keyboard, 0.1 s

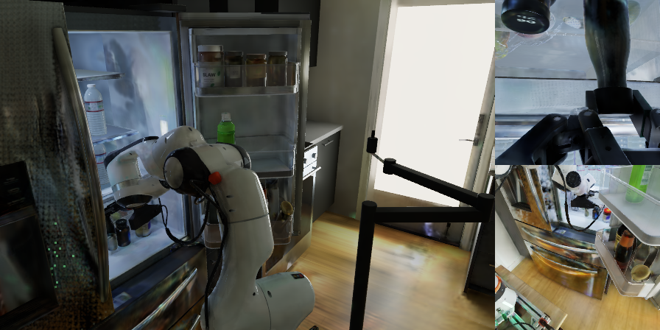R -526 611 1166, -77 53 35, -42 -1 -91, 32. Camera 789, 0 34 94, 100 0 0

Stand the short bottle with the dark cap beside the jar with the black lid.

> a2 f2 w1 x31
